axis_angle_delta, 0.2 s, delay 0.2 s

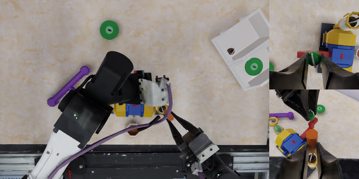R 265 -88 255, 75 63 -19, 64 -77 0, 16. L 349 -10 216, 4 -70 -72, -100 -7 2, 25. Camera 401 23 783, -11 -3 -99, 0 -100 3

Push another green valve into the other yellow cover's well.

right position: -0.1 0.0 -0.3; rotation: -0.24 0.97 -0.08 0.7; gripper: 0.0
left rotation: -0.05 0.94 -0.34 0.1; gripper: 0.0
